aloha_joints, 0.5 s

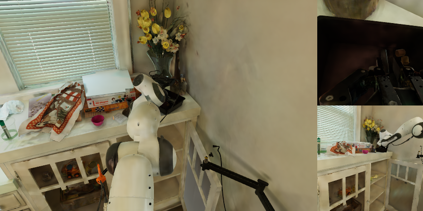R joints -36 63 -6 -42 -36 135 -123, 669 -644 22, 11 -70 -71, -96 -24 10, 23. Camera -123 -2 718, 67 -46 -58, -57 -82 0
[-0.625, 1.100, -0.107, -0.741, -0.634, 2.361, -2.138, 0.26]

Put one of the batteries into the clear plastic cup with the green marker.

[-0.624, 1.113, -0.115, -0.743, -0.644, 2.393, -2.115, 0.26]
